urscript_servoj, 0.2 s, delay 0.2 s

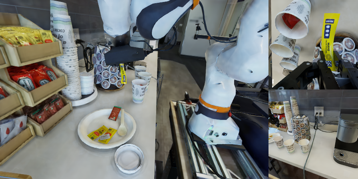R joints 8 -16 0 -146 -40 120 100, 416 -62 196, 2 -56 -83, 93 32 -19, 22. Camera 282 516 393, 10 -88 -46, -98 -16 9
servoj([0.1398, -0.2791, 0.0058, -2.5539, -0.7051, 2.0866, 1.7369])
rq_move(192)

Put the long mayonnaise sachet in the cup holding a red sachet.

servoj([0.0848, -0.3897, 0.0592, -2.6628, -0.8362, 1.9716, 1.9894])
rq_move(255)
